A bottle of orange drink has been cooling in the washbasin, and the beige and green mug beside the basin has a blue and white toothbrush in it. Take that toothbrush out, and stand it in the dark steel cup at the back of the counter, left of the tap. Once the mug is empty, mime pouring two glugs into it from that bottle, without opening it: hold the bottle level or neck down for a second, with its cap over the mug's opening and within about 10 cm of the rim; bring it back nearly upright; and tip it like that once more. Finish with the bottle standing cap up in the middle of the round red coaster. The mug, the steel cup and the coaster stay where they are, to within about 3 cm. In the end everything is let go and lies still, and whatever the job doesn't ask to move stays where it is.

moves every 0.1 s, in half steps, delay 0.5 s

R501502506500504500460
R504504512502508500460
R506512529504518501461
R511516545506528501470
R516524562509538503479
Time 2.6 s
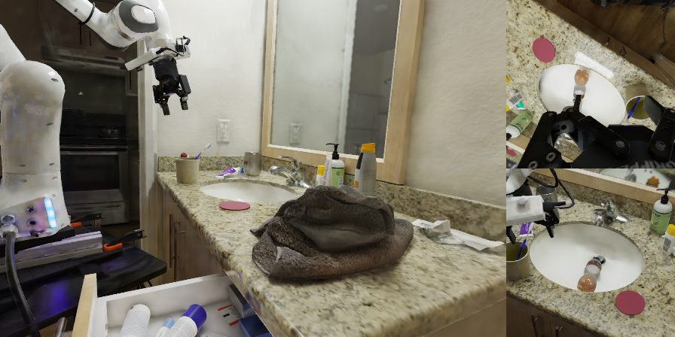C508 R439493480523597501420518557088e345410390

R519526574509544505489
R524528581509548507500
R529528585509550507500
R529528587509552507500
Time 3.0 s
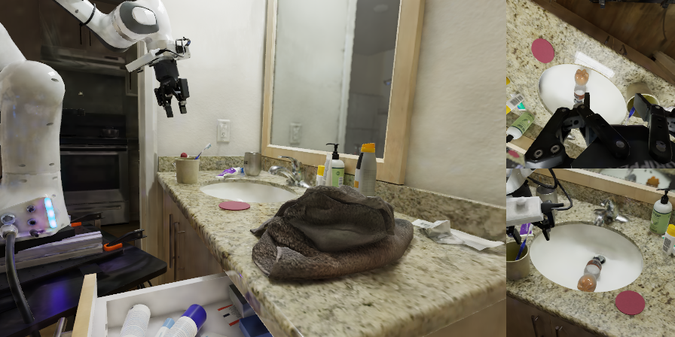C508 R439494482523597501422518560062e346409392

R529528587511552506500
R530530589511552506500
R530530589511552506500
R530532589509550507500
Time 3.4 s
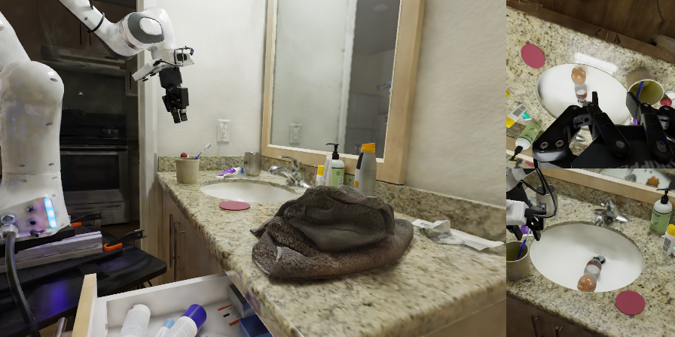C508 R440498491523597501436514575046e351406400

R529532585509544507500
R528528575507536507500
R526524563507528505500
R524518553505524505500
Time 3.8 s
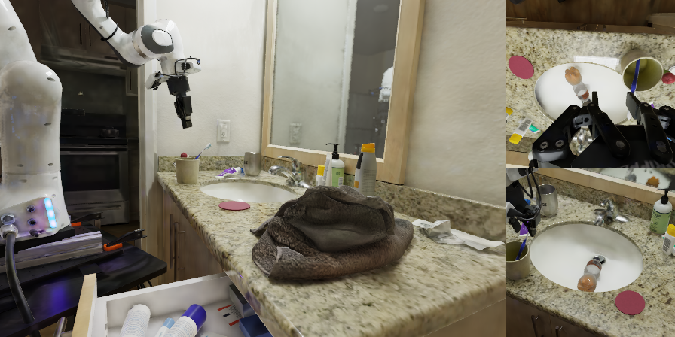C508 R443503502522598501456508590046e359403411

R521514543503520504500
R520512537502516502500
R517510532502512502500
R516508526502510500500
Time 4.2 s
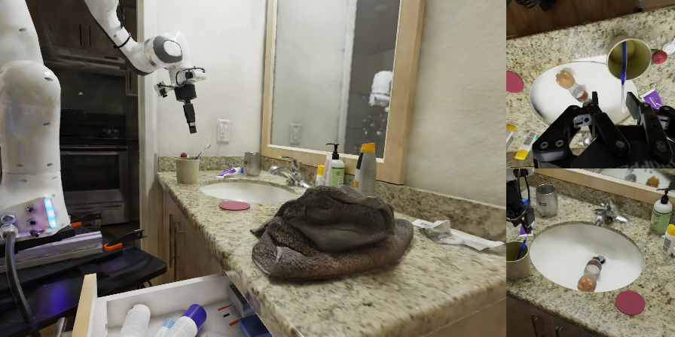C508 R446508513520598502475503597046e366402421

R515506522500510500500
R515506520500510500500
R515506520500510500500
R515504516500508500500
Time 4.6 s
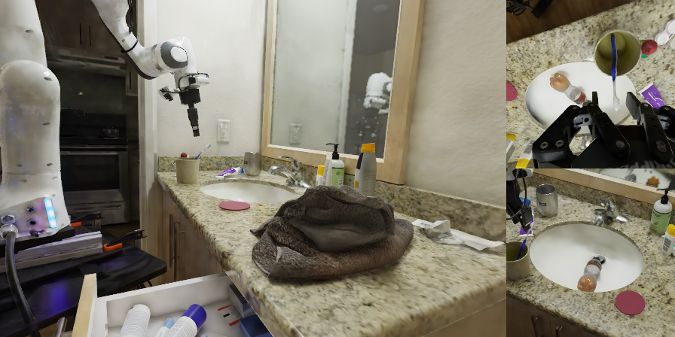C508 R448510519518598502484501599046e372402426

R514502512
R513500508
R511498504
R511498504
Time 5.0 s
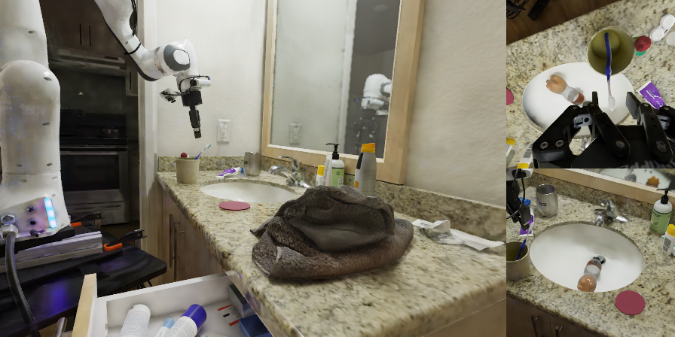C508 R449512522517598503488499599046e374402429

R509498503
R504500501
hold
hold
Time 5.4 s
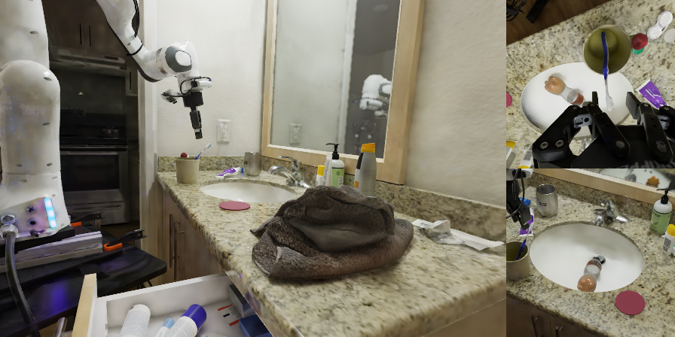C508 R449512523517599503490499599046e375403430

hold
R499498496
R499498496
R499498496
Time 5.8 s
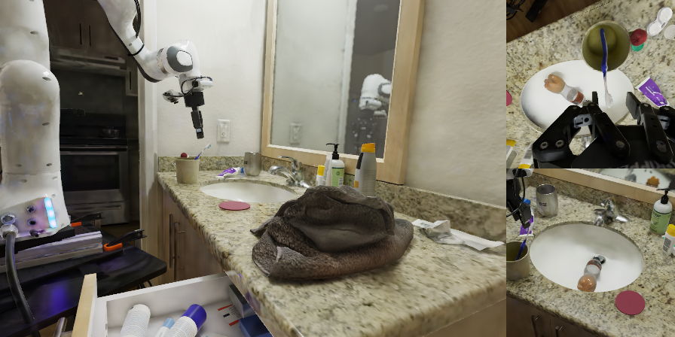C508 R450512524518598503491499600046e376403430

R497498496
hold
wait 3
R500514498499498494500
R502530500500498490500
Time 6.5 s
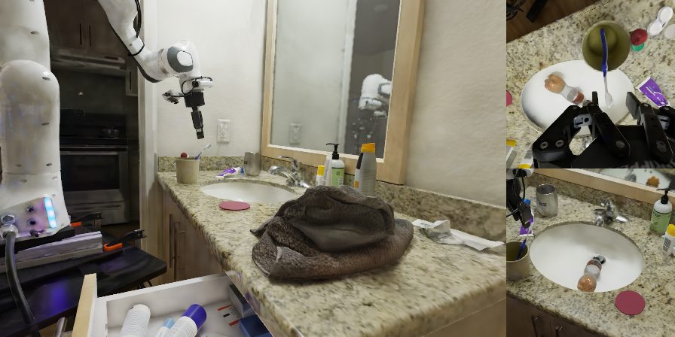C508 R450512524518598502491499600046e376403431

R504548499502498490500
R504560501504498489500
R504562501505498491500
R504554501505498493500
R502538502505498495500
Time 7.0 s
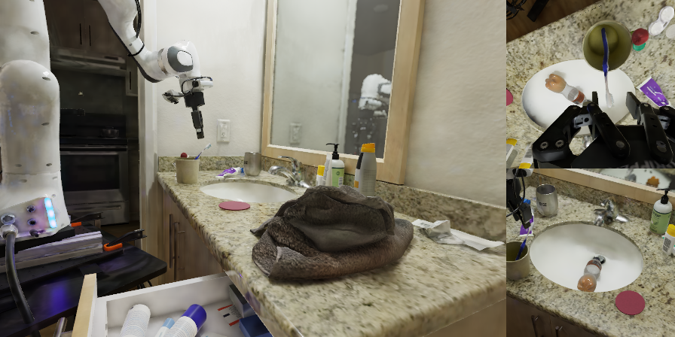C508 R451512523519598501490501600046e376403431

R502530502
R502526502
R503528504
R503530504
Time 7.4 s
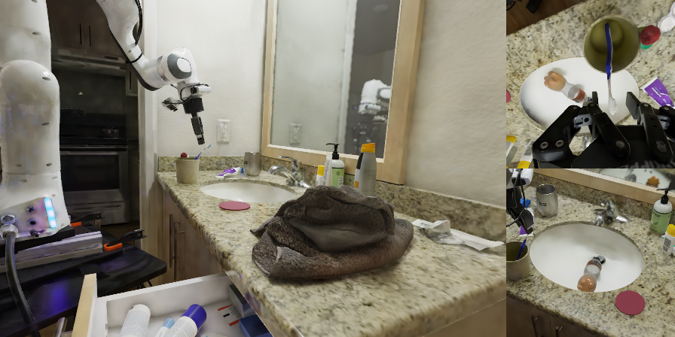C508 R452519523524597501490502599046e378403432

R500526502
R500526502
R500524502
R500520502
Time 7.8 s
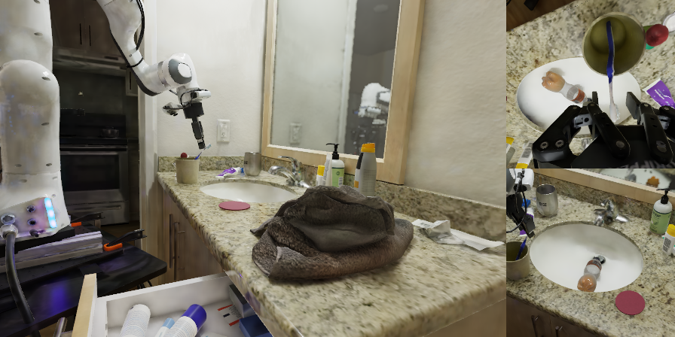C508 R453522523525597501489502599046e379404434

R500516502
R498512500
R498510500
R498510500504500499460
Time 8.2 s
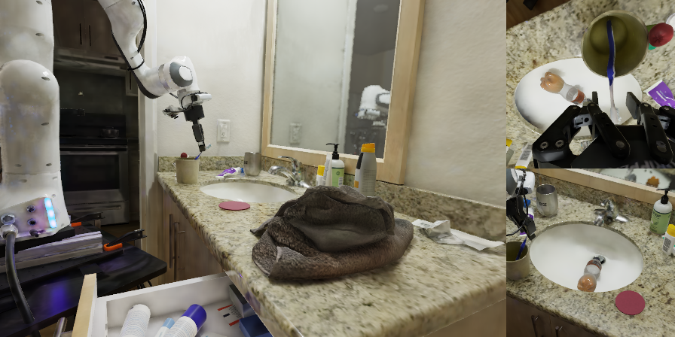C508 R453524523525597501489502599046e381404435

R498510500504500499460
R498510500504500499460
R500508498502500500467
R500504498502500500476
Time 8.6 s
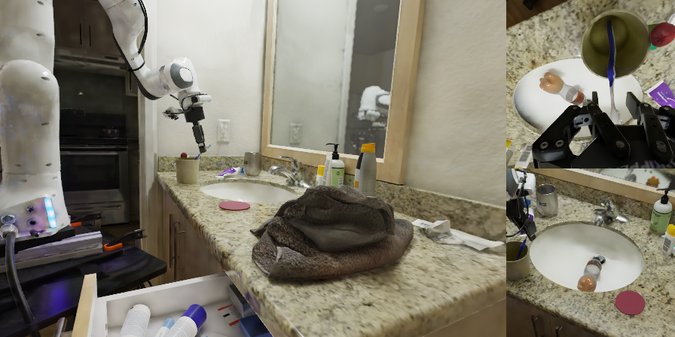C508 R453525523525597501489502599046e381405435

R502500500500500500485
R502498500500500500493
R500498500500500500493
R500498500500500500493
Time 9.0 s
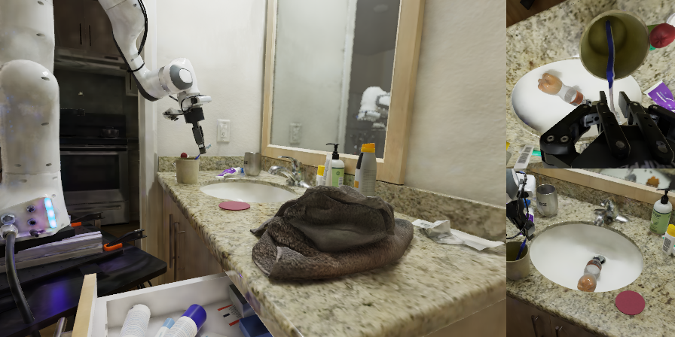C508 R453526524525597503489500599020e382405435

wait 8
R502488500
R504478501
R510446500
R514418502
R519386505
R522366509
R532362523500498500493
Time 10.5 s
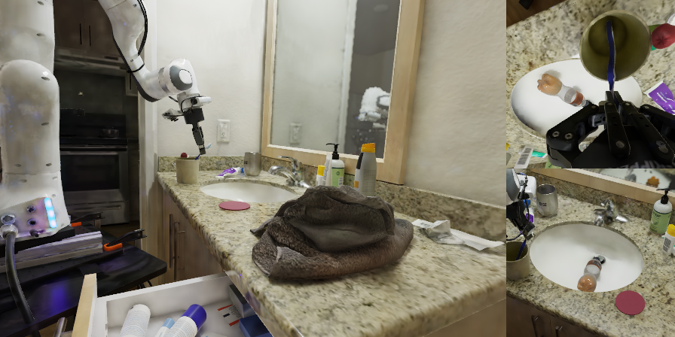C508 R453527523525597503489500599007e381404435

R542368536501500496493
R550400549503500493493
R553428557503500493493
R560450562501500494493
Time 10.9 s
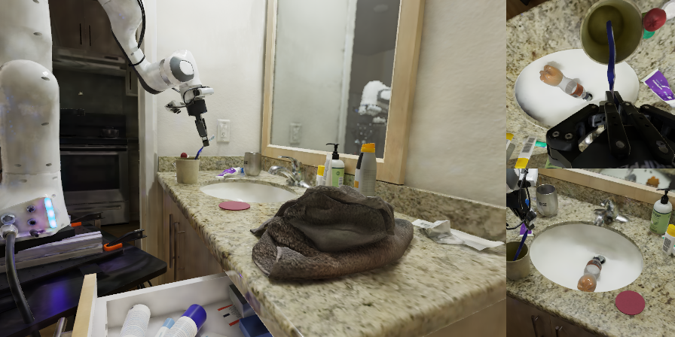C508 R457516524527596504490499600007e379404433

R548474549
R555486554499502494493
R562492561501504492493
R571490570502506490493
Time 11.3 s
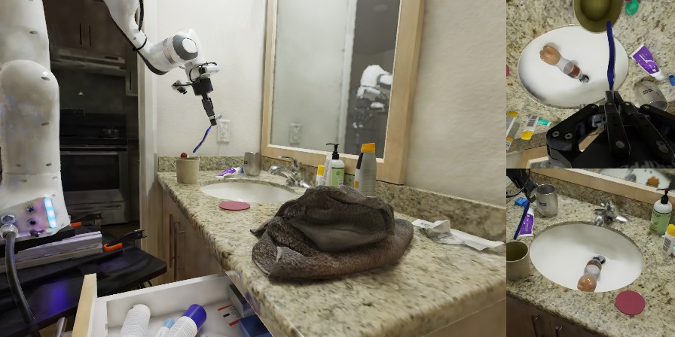C508 R464497528532595507491496600007e376403430

R558494562503504491493
R563496567505504491493
R568498573506504489493
R575496580506504487493
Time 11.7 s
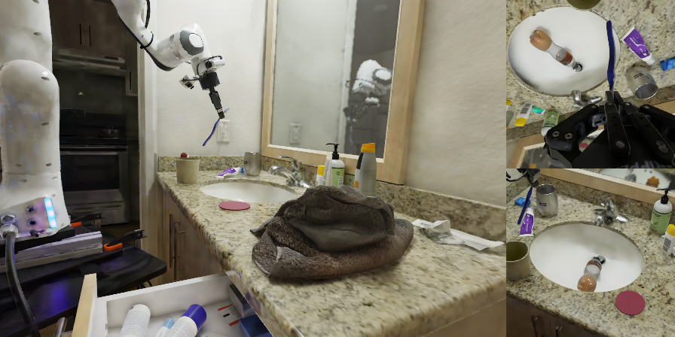C508 R471491535536593509491494599007e380404433

R563500569505504491493
R566502573507504491493
R570502576506504489493
R579500583508504487493
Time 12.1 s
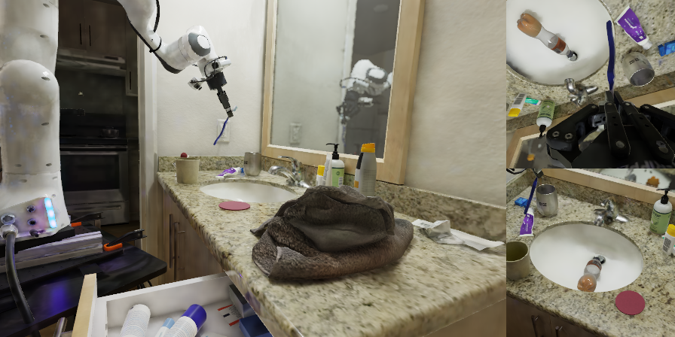C508 R479488541542590509492493599007e386406439

R563504569506504489493
R566510573506504489493
R570514574506504489493
R572514576506504489493
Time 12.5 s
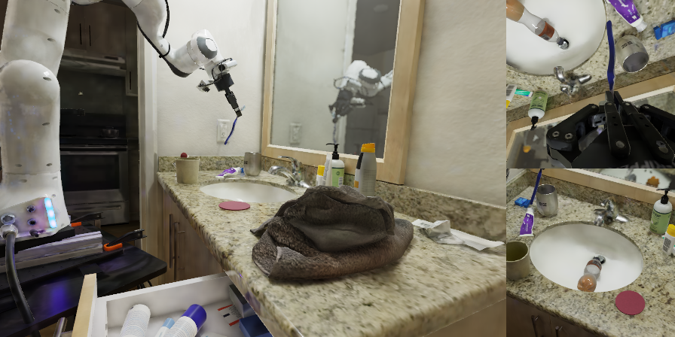C508 R488487549548587511494491599007e392410444

R561514566505504491493
R556518560505502493493
R549518555505502493493
R546516550505502493493
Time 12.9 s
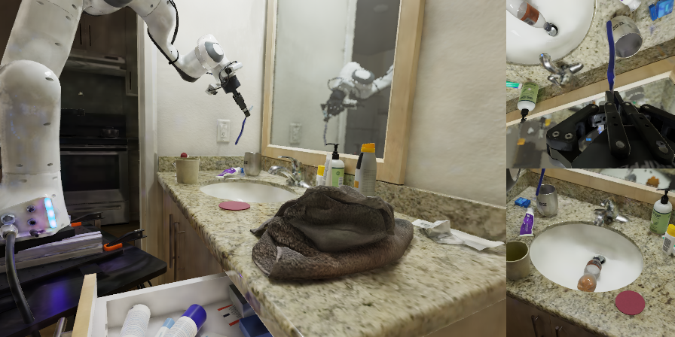C508 R497487557553584513495488599007e397414450

R541516544503502495493
R534516539503502495493
R532516536
R525514529
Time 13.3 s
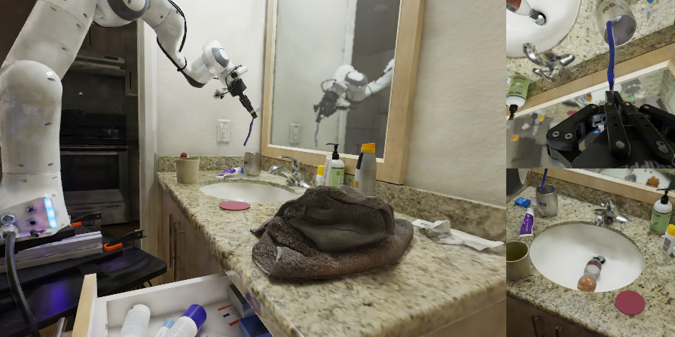C508 R504488564557581514495486599007e402419456

R522514525
R522512525502502498493
R522514525
R522514523
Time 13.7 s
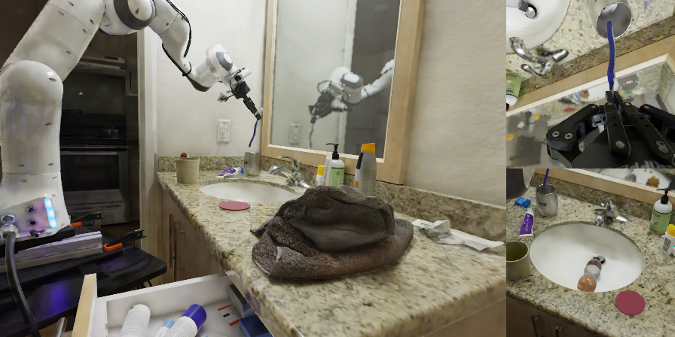C508 R509489569560579515495485599007e405423460

R517514520
R514514514
R512512512
R509510509
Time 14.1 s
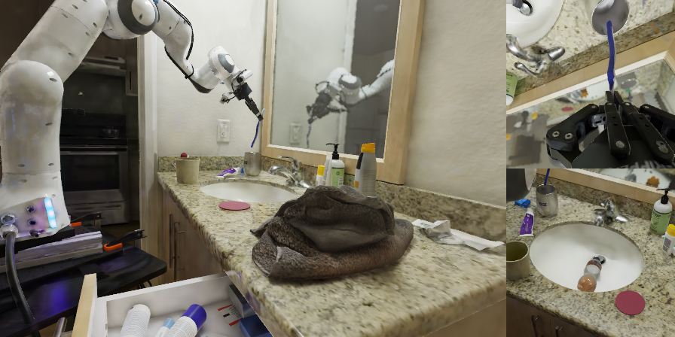C508 R511489571560578516495484599007e406426462

R507510509
R507512507
R507512507
R505508503
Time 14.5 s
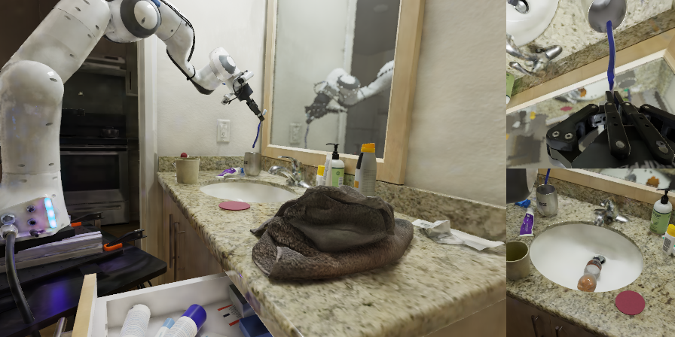C508 R512490572561578516495483599007e407427463

R502504502
hold
hold
R497498496
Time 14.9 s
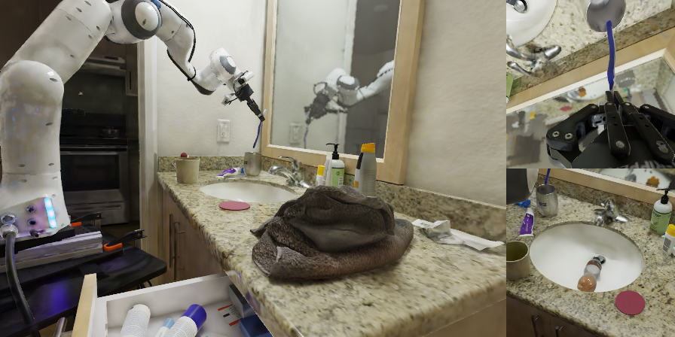C508 R513490573561578516495483598007e408428464

hold
hold
hold
hold
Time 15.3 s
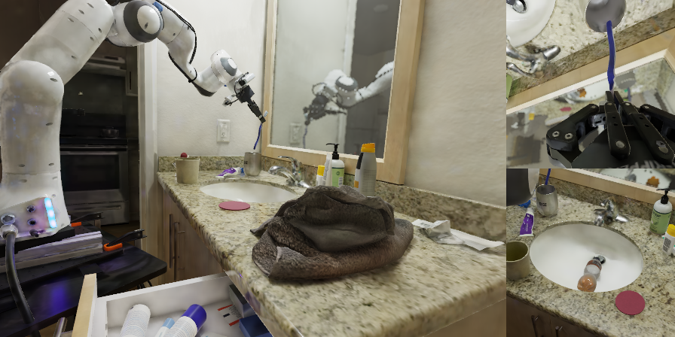C508 R514491574561578516496484599007e408430465

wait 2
R498518498
R496534499
R492564499
R490586502
R491580505
R491580505
R493572507
R493564507
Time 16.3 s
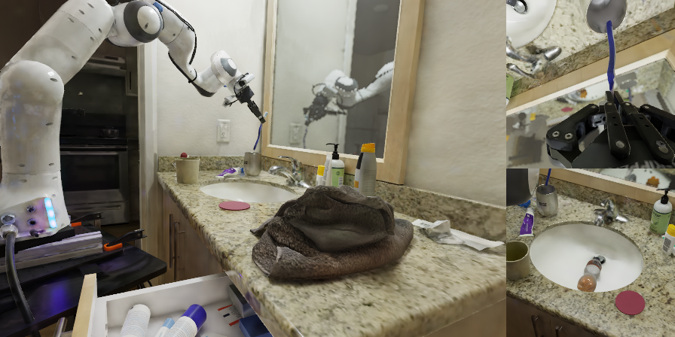C508 R513493573561578514497484599007e409430465

R495550507
R495544507
R495536505
R495532505
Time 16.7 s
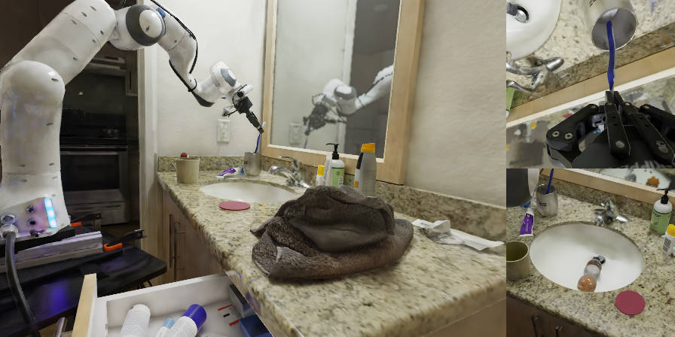C508 R512505573561578513498485599007e409432467

R495528505
R497526507
R497524507
R497524507
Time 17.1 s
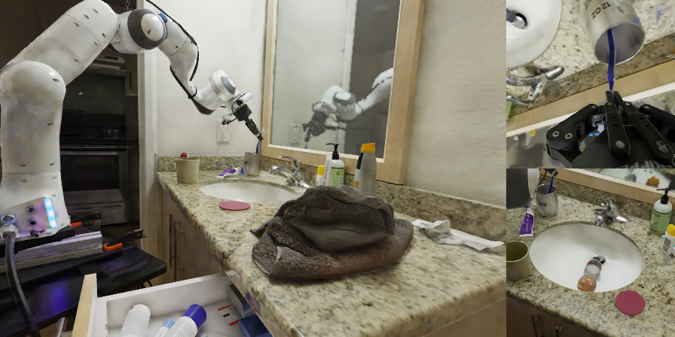C508 R512513573561578513498485599007e410434468

R497524507
R497520507
R497514505
R497508505
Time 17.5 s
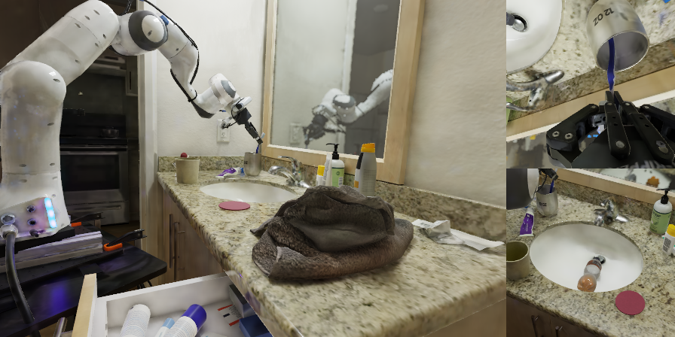C508 R511516573561578513498485599007e410435469

R497506505506498499539
R497504505504498499539
R495506505504496499537
R494504503502498500528
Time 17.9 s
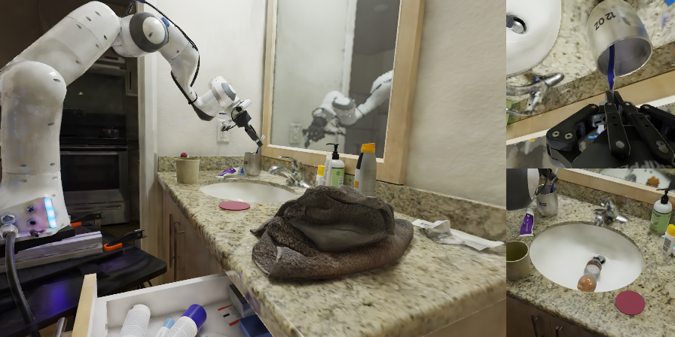C508 R511519573561578513498485599007e410436470

R496504501502498500519
R498500500502500500511
hold
hold
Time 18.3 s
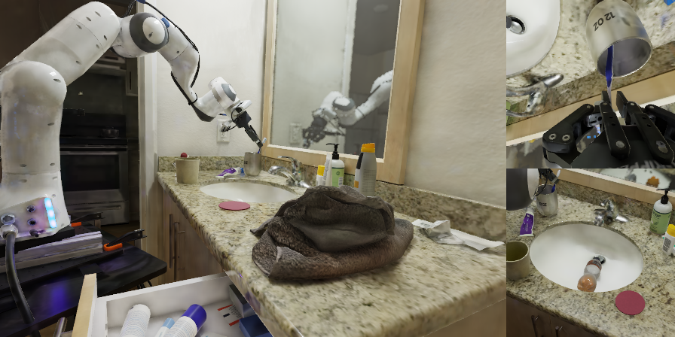C508 R512519574561578514497484599022e410436470

hold
hold
hold
hold
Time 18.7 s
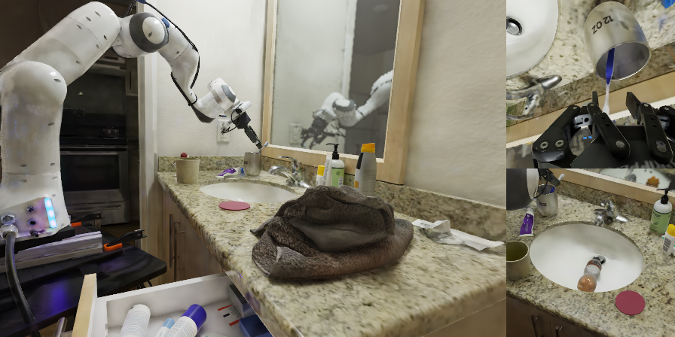C508 R511520574561578516496483598046e410436470

hold
hold
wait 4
R493492497
R489482496
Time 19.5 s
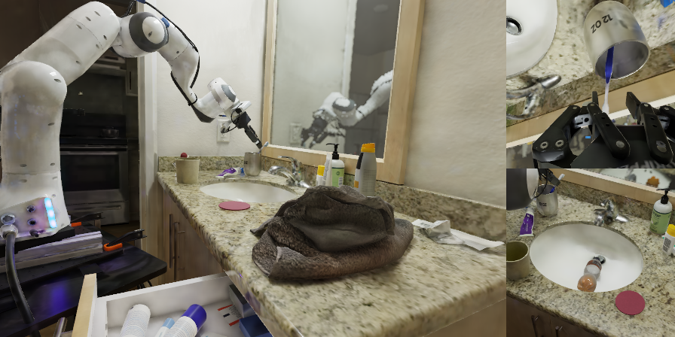C508 R511520574561577516496483598046e410436470

R479466483498498502500
R469454470497496507500
R469460442494490515525
R467472418492484526525
R474486423492484526522
R481502416490482528513
R481514416490480530500
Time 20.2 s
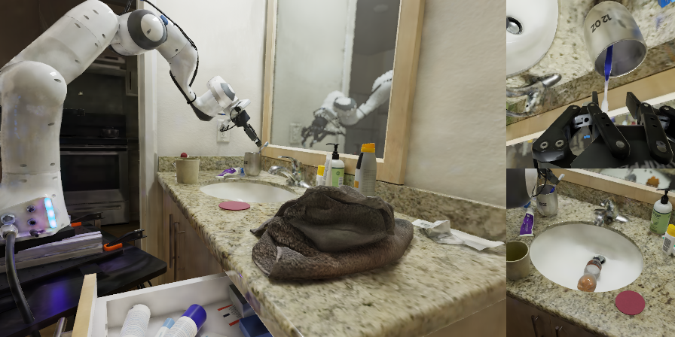C508 R510517574561577516496482598046e409434468

R481520416491478534500
R484520411491476534500
R486518407491476536500
R486514411493476533500
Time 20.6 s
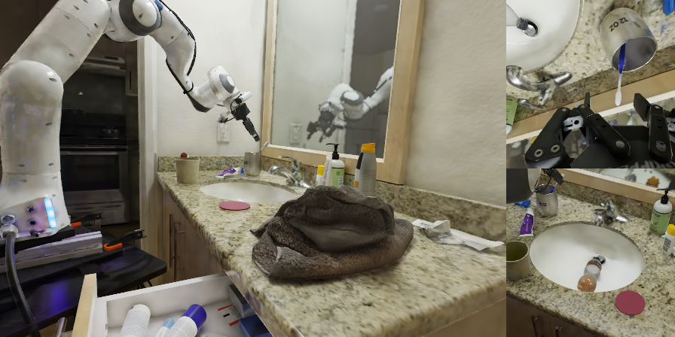C508 R508512564555582516493485599068e408426461

R484512411493476535500
R484510411493474535500
R485510417493474533500
R487508417495474533500
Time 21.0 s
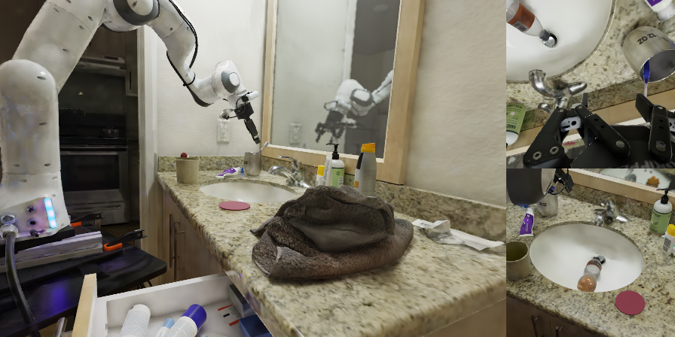C508 R507516551541590516487488598071e410422453

R490508419495474535500
R490506423497476535500
R492504422499476535500
R497502426499476535500
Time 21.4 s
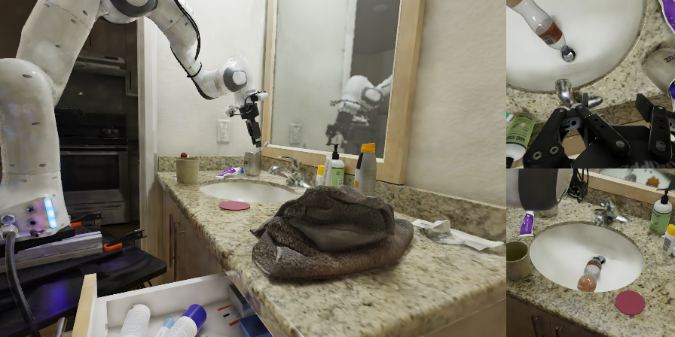C508 R506519536524596515479490597071e412420446

R500500431501476534500
R504500433501476534500
R506502436501476536500
R511506442503476536500
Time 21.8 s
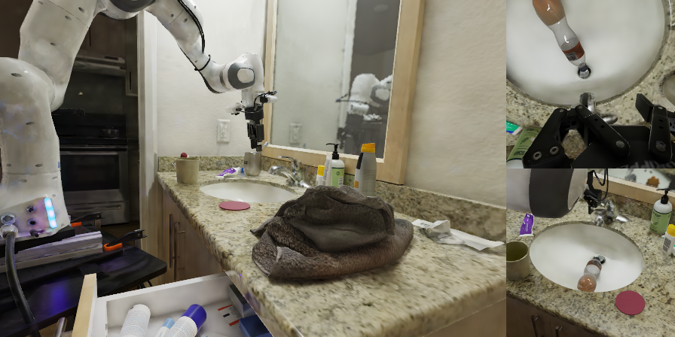C508 R505523521508599511471492595071e413419441

R514514443503476536500
R516522443504476538500
R516522457505478534500
R516542473505478534500
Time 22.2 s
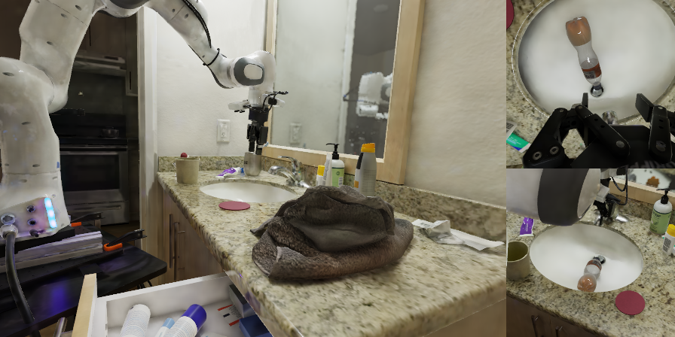C508 R503524505492600505463493593071e416419437

R512562486505478534500
R514558500506482527500
R514572514504484524500
R513578522503484522500
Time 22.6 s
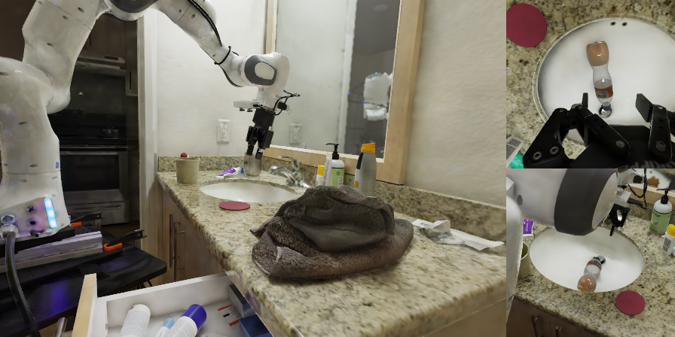C508 R501527492475597498455490589071e421423434

R512580528503484520500
R514566528502486516500
R518560526504488514500
R520550523504490514500
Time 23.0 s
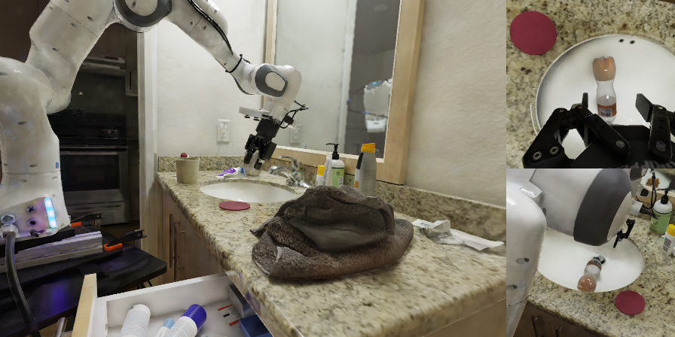C508 R499535487461592495450484585071e428430435

R519544521504490512500
R521538519506490511500
R521534517505492509500
R521528515505492507500
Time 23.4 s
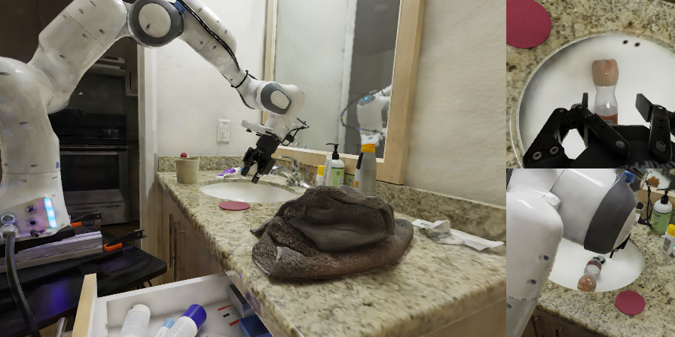C508 R497546489454588491447481583071e434439438

R520520513505494505500
R520516513507494505500
R518516513507494505500
R518518513505494507500
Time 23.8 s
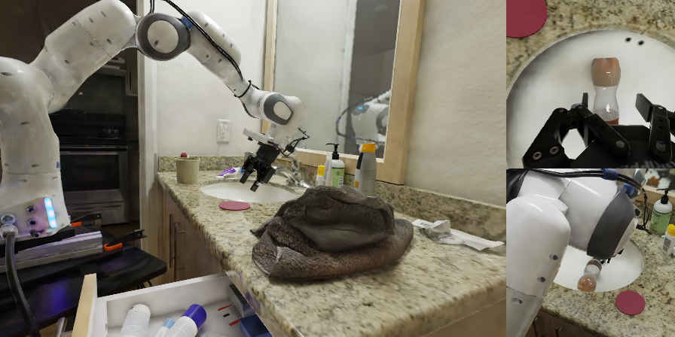C508 R496553490450586488446480581071e437446441

R516520512505494507500
R518518511505494505500
R520512511507496503500
R520506509507496503500
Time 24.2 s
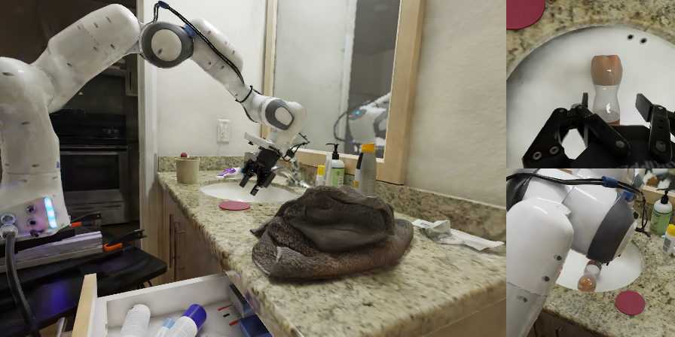C508 R496556491448585487445479581071e439449442

R520502509507496503500
R519502507507496503500
R519502507507496503500
R520504509506498501500
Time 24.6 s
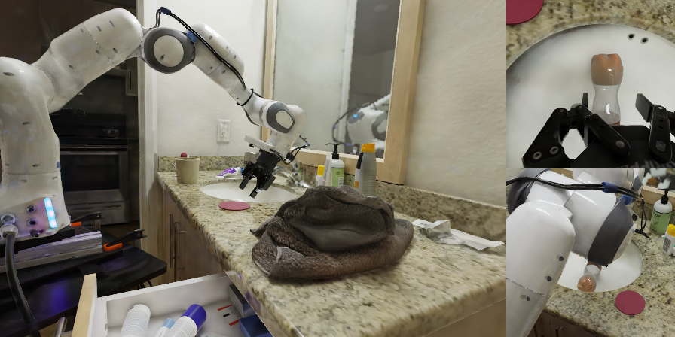C508 R496558491447583486444478580071e440452443

R520500509
R518494509
R513490506
R507490505
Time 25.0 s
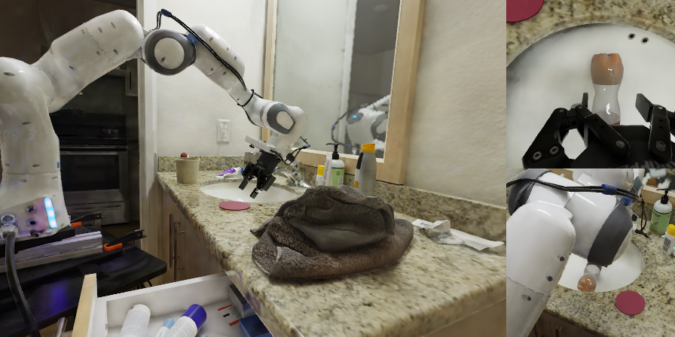C508 R496559491446583485444477579071e440453443

R501494504
R496498503
R494500501
R494500501
